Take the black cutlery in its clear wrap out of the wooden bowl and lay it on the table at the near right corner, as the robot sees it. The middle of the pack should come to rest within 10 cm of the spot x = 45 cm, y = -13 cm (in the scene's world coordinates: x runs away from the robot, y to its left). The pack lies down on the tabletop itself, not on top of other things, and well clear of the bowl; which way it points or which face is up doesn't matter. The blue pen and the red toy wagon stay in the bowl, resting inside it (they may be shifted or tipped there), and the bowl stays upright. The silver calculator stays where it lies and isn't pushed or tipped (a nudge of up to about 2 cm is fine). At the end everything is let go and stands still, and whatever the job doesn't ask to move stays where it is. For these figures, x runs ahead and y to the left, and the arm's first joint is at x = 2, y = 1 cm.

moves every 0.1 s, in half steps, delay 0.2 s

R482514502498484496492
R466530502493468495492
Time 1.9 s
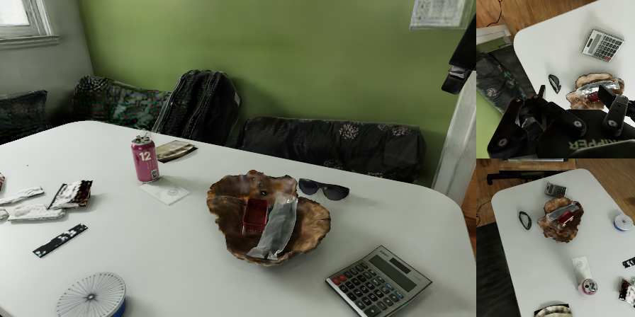C526 R580524358500595533430523433088e669437261

R448542504491456493494
R438548507489450491500
R435550511489448491500
R431548513489446491500
R429546516489444491500
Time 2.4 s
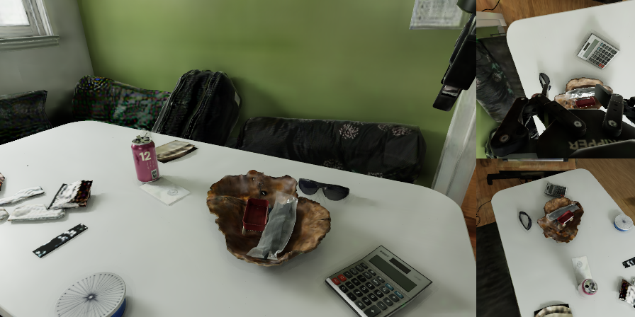C526 R575530357498596529446523419080e666434267

R427544518489444491500
R427544518491444491500
R427544518491446491500
R427546518491446491500
R426546518489446491500
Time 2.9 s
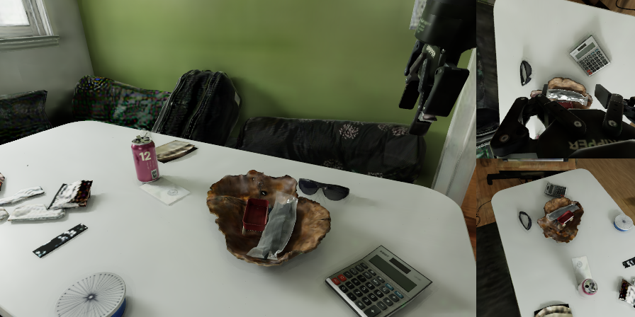C526 R565538358496598522474520406080e658429279

R426546518489444491500
R423548516489446491500
R423548514489446493500
R423548514487446493500
R423548514487446493500
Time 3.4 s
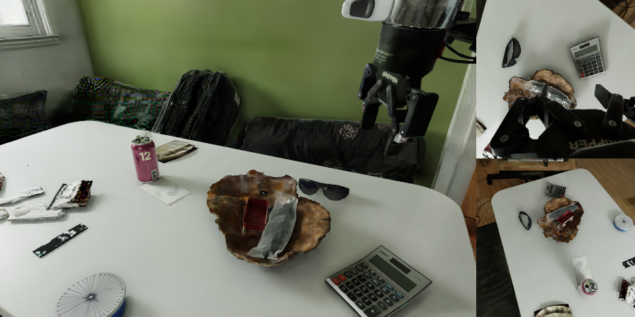C526 R554548359498599514512514402080e644428293

R423548514487448493500
R423548514487448493500
R423548512487448493500
R425546512487446491500
R427546510487446491500
